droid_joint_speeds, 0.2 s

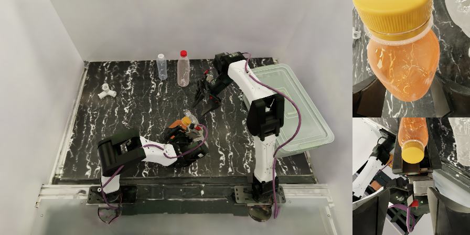R joints 18 124 117 -87 -48 20, 312 -59 192, -28 68 -68, -18 -73 -66, 55. L joints -70 107 50 0 -69 -8, 264 55 62, 94 15 -30, -11 -71 -69, 56. Camera -171 19 944, 50 2 -86, 0 -100 -2

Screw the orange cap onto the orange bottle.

[-0.04, 0.03, 0.09, -0.11, -0.02, -0.09, 0.36, 0.37, -0.29, -0.39, 0.61, 0.25, 0.18, 0.82]
